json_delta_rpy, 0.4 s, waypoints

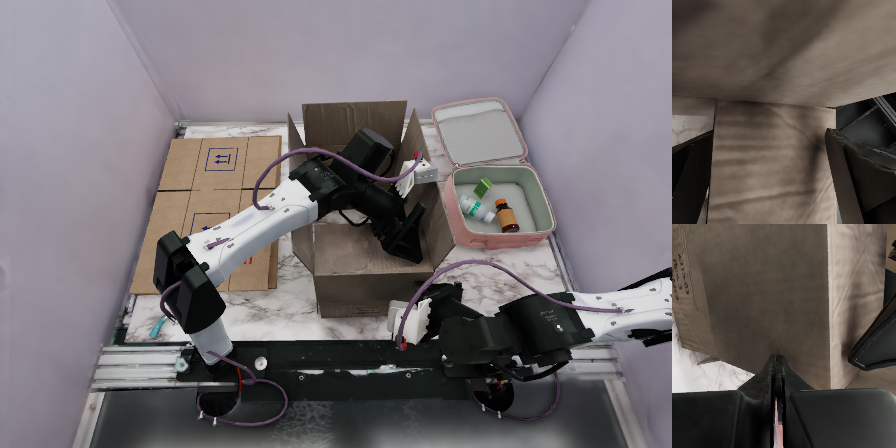R 100 -112 232, 63 58 -52, 67 -6 74, 0. L 180 -105 262, -26 -85 -46, -83 -5 56, 88. Camera -114 44 854, 49 -1 -87, -1 -100 0

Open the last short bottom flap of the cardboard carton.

{"right": {"position": {"x": 0.0, "y": 0.0, "z": -0.2}}, "left": {"position": {"x": -17.4, "y": 4.5, "z": 77.4}, "rotation": {"roll": -10.6, "pitch": 0.5, "yaw": 0.8}}}
